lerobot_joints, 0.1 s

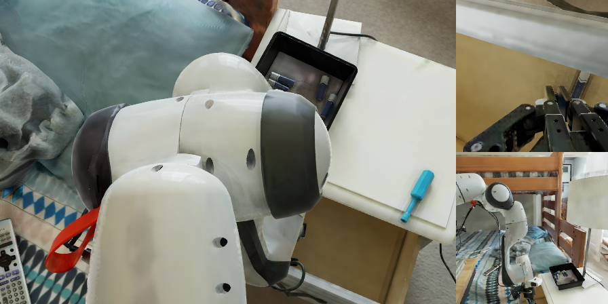R joints 23 74 -16 -105 -71 167 82, 459 13 20, 10 -43 -90, -13 89 -44, 10. Camera 135 13 1123, 38 15 -91, 36 -93 0
{"j1.pos": 22.9, "j2.pos": 73.8, "j3.pos": -15.9, "j4.pos": -104.6, "j5.pos": -71.4, "j6.pos": 167.3, "j7.pos": 81.6, "grip.pos": 11}

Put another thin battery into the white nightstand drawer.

{"j1.pos": 23.3, "j2.pos": 76.9, "j3.pos": -16.7, "j4.pos": -101.5, "j5.pos": -72.4, "j6.pos": 169.2, "j7.pos": 84.1, "grip.pos": 0}
